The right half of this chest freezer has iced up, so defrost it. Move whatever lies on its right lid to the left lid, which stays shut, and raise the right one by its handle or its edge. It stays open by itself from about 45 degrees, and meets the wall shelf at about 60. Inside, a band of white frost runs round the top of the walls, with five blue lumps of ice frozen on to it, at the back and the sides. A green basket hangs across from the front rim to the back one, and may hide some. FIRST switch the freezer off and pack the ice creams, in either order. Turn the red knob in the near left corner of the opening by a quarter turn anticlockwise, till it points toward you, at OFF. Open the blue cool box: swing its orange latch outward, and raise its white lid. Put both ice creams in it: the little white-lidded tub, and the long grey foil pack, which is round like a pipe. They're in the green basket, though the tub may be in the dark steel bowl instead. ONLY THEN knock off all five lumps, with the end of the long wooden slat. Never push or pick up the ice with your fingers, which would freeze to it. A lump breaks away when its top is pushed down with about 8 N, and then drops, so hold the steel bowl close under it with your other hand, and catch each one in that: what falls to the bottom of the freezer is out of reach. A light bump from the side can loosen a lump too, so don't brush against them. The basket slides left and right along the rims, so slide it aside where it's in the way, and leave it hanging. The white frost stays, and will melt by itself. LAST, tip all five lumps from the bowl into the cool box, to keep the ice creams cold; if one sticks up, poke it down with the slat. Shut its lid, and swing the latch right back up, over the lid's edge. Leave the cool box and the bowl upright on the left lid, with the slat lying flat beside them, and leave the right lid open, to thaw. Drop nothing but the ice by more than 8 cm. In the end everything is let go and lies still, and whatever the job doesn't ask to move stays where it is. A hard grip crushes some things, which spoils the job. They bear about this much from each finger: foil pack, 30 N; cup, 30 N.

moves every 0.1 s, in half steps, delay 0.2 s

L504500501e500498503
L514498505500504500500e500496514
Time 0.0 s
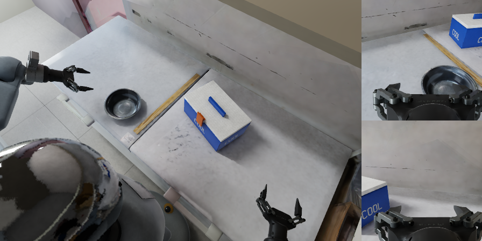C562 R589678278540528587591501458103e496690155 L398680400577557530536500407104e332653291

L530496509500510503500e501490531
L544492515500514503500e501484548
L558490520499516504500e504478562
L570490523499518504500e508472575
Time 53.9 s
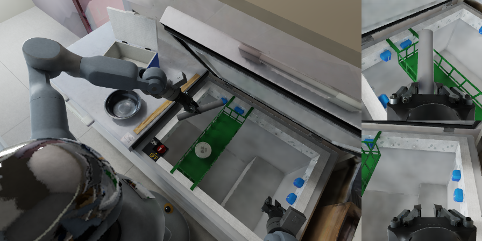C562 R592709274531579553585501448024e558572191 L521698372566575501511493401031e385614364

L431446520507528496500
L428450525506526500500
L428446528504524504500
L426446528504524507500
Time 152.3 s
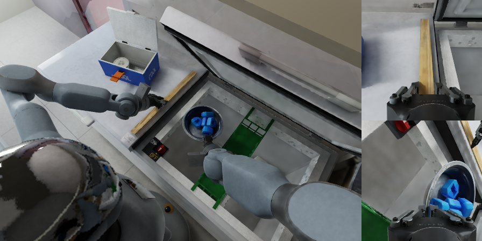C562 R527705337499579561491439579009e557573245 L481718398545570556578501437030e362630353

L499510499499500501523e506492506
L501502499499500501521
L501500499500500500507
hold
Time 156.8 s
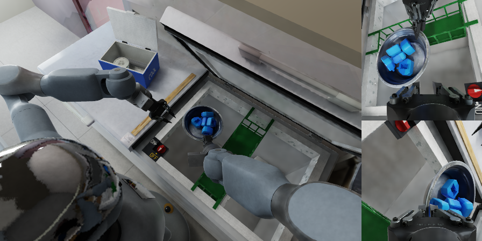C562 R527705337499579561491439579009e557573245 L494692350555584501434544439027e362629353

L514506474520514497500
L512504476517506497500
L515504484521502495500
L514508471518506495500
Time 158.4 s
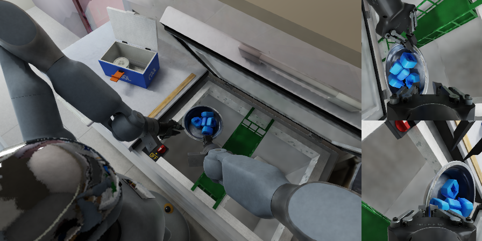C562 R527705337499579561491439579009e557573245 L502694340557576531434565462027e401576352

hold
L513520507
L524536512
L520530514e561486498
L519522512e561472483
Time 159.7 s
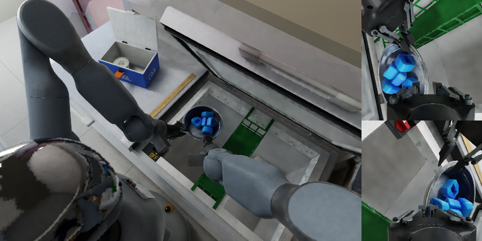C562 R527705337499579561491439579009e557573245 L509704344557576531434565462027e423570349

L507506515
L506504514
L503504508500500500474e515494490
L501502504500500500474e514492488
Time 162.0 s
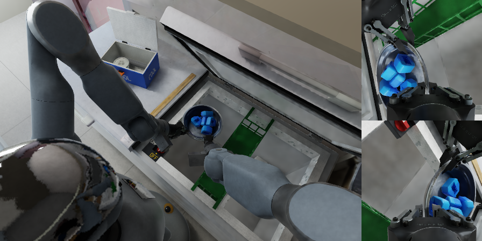C562 R527703336498579561491439579019e556570240 L510706345557576531434565462009e431568345

R500414428500500500537
R501446456500500500527
R498482484500500500509
hold
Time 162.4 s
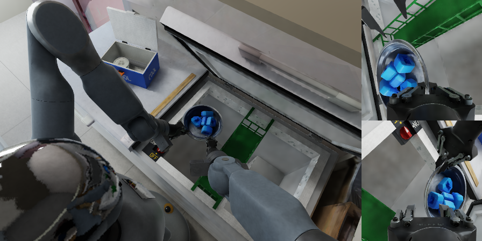C562 R527688324498579561491439579055e553562224 L510706345557576531434565462009e431568345

hold
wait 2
L477474533496496501492
L452446564490494504492
L439430592496486501492
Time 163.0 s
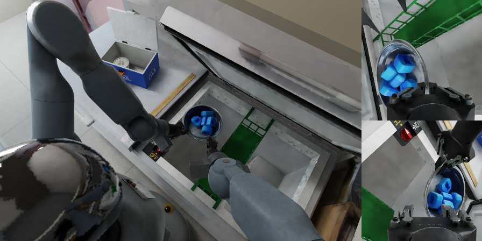C562 R527688324498579561491439579056e552562221 L509705345556578529433563461009e425565343

L441428593500482497492
L439432589501476496492
L441430587501470496492
L441432584501464496492
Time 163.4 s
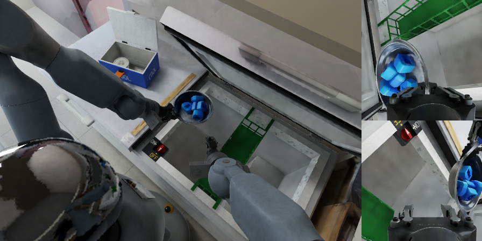C562 R527688324498579561491439579056e552562221 L497691363553578533438562452009e405558334

L442432586503460494492
L443436582503460494492
L445436580501460496492
L452448573501464496492
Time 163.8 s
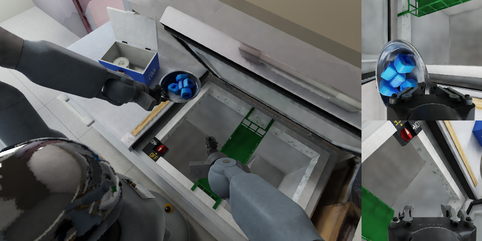C562 R527688324498579561491439579056e552562221 L485678379544577546455564438009e392554324

L460456567501468496492
L463468556500472497492
L461478560500474497492e528480477
L457488564499472499492e542478482
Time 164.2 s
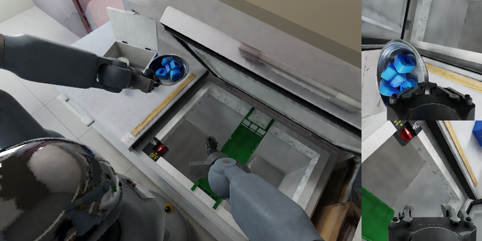C562 R527688324498579561491439579056e552562221 L476669391534576555472564429009e389553319

L454494564500472500492
L456506563500474500493
L456516563500474500492e543496516
L456520560497474500492e551494516
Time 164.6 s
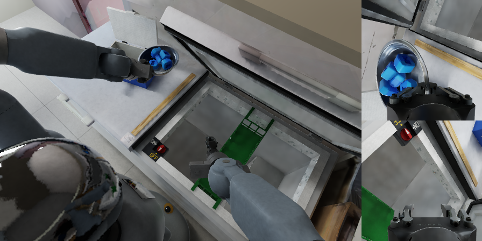C562 R527688324498579561491439579056e552562221 L469668403525576560486564424009e394551318

L468512544500484500492
L474510539500486500492
L475514534500486500492e534500511
L474514536500486500492e540498508
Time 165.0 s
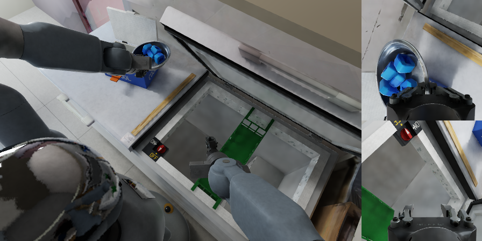C562 R527688324498579561491439579056e552562221 L463671411518577561497563422009e400550321

L478510529501490501492
L481508526500492500493
L483506520500492500493
L486506517500492500492e524498501
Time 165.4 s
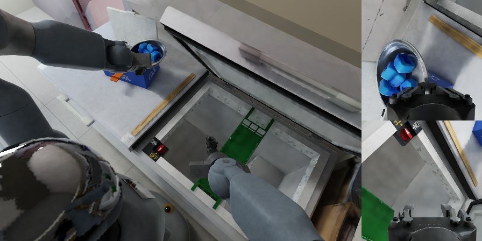C562 R527688324498579561491439579056e552562221 L459673417514577562503563422009e405550322

L489506514e528496500
L488504516501496501492
L483504514500494500493
L486504514500494500492
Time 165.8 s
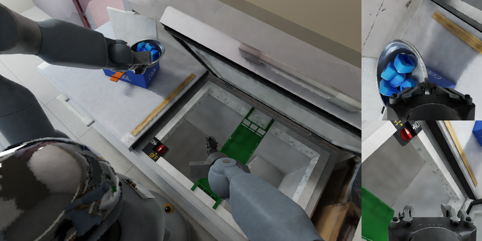C562 R527688324498579561491439579056e552562221 L458675419512577563506562422009e407551323

L489504512
L493502507
L493500504e510498498
L493500504
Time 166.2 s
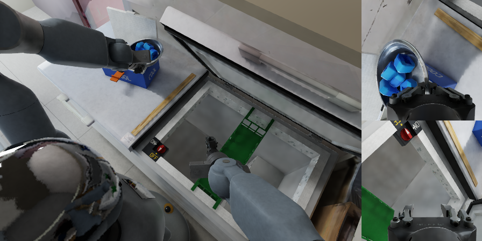C562 R527688324498579561491439579056e552562221 L457675420511577563507562422009e408551324

L494502503
L494502503
L496500501
hold
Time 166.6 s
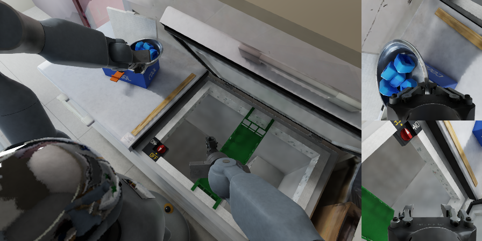C562 R527688324498579561491439579056e552562221 L456675420510577563508562422009e409551324

hold
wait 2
L496498501497500486492
L490496504494500469493
L485494505492498462492
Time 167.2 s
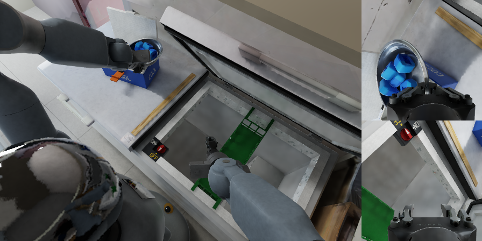C562 R527688324498579561491439579056e552562221 L457675421513577562510562422009e405552324

L487492502491500461492
L493488502492500462492
L493486504492498462493
L499480504492500462492
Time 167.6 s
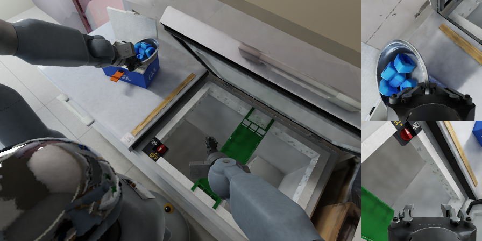C562 R527688324498579561491439579056e552562221 L454674422534574558526552418009e388556324

L497480506494500461493
L500476506494500461493
L499478504492500462493
L499476507494500461493
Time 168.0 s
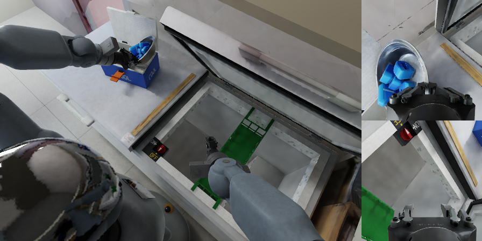C562 R527688324498579561491439579056e552562221 L453670422553566553538538416009e372564324

L496478507494500461493
L494480506492500459493
L494476509494500461492
L490478510494498463493
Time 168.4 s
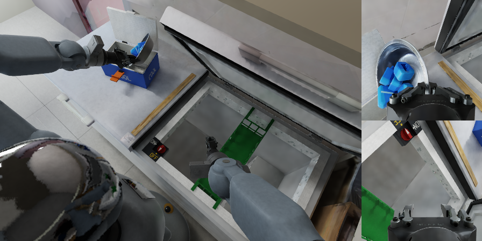C562 R527688324498579561491439579056e552562221 L452667422570551550546520414009e361573324

L490478510494500463492
L490482507494500466492
L487484510497500469492
L486484509497500472493
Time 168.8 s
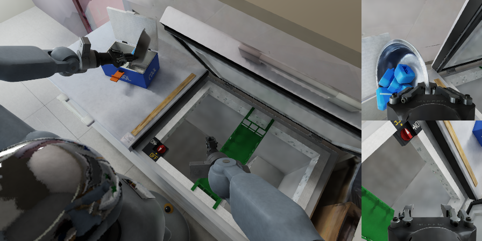C562 R527688324498579561491439579056e552562221 L450664424580535548550503413009e353582325

L486486509494500472493
L485486507497500472493
L482490507497500472493
L480492506495500473493
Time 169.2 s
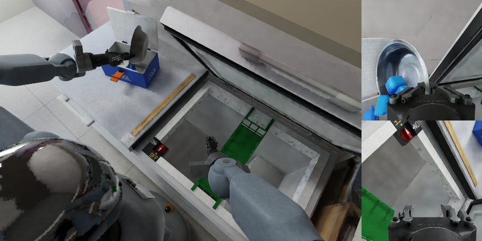C562 R527688324498579561491439579056e552562221 L447661425586520547550490414009e349590327

L480490506495500473493
L480492506495500473493
L477496506495500473493
L475496506495500473493
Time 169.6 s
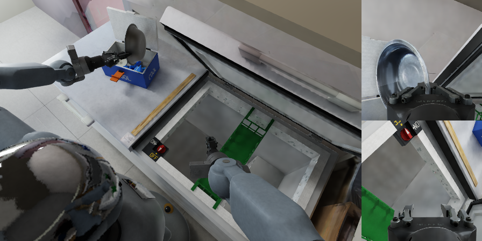C562 R527688324498579561491439579056e552562221 L442660427588505547547477414009e347598329

L475496506495500473493
L475496506495502473493
L473498505497502472493
L470500505495500473493
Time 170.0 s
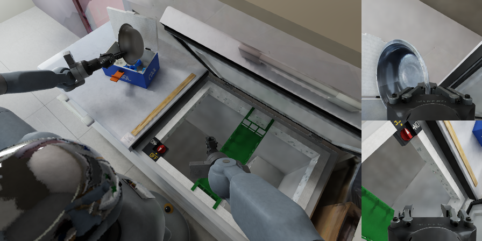C562 R527688324498579561491439579056e552562221 L436659428588490547541465416009e345606331

L470500505495500473493
L485498505498500484493
L489500503498500487493
L486494500497502483493
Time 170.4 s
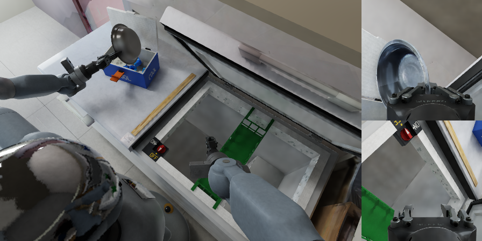C562 R527688324498579561491439579056e552562221 L431660429585477548535457417009e345613334

L486502500497502483493
L492498500498500490493
L501492499
L506484497501502501493
